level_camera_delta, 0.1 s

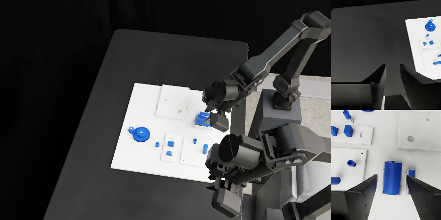R 148 1028 783, -53 85 6, 12 0 99, 45. L 112 802 413, -55 83 14, 27 1 96, 22. Camera 1096, 0 79 62, 100 0 0

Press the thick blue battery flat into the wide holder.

R499503500500501499499 L500500500500500500499
